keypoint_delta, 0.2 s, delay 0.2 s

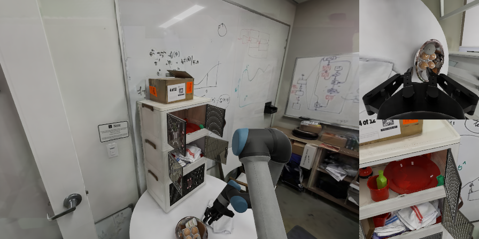R 168 892 662, -57 80 -19, -76 -61 -25, 39. Camera 1009, 0 31 95, 100 1 0

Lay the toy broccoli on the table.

R497480523521507516518524528
